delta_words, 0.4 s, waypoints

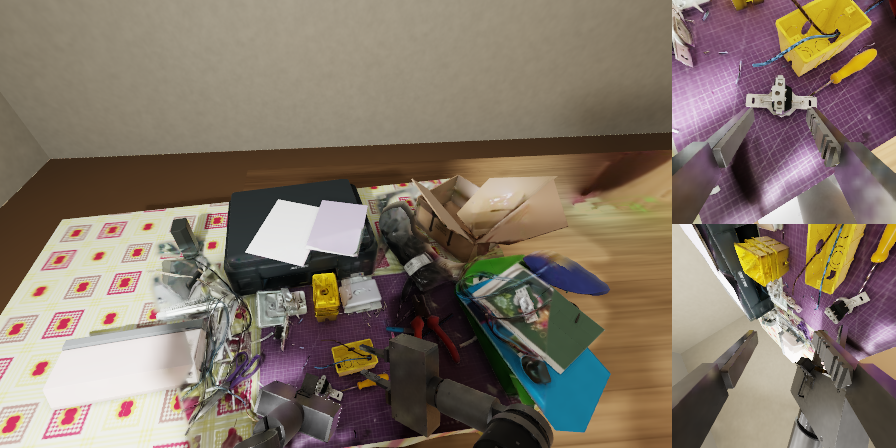R 56 655 266, -69 50 53, 4 75 -65, 47. L -50 767 242, 22 84 50, 94 -4 -34, 44. Base. Camera 837, -1 70 71, 100 1 0

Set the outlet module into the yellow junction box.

R right 0 tipaway 0 close 1 L right 10 down 37 away 20 tipaway 1 cw 2 tipleft 2 B500500500
